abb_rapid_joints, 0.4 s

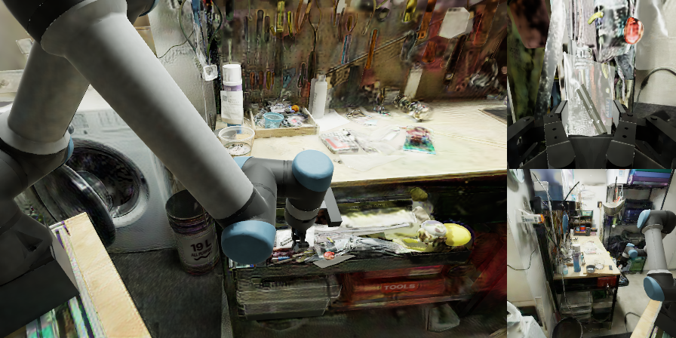R joints -228 -46 104 -145 -73 -11, 548 -302 -102, 19 23 -95, -58 -76 -30, 51. Camera 163 -582 414, 55 63 -54, 75 -67 -2
MoveAbsJ [-228.2,-45.5,104.0,-145.3,-72.9,-11.2], vmax, fine, tool0;
g_MoveTo 51.3;

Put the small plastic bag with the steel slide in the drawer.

MoveAbsJ [-229.2,-40.7,104.4,-149.4,-70.6,-12.3], vmax, fine, tool0;
g_MoveTo 11.3;
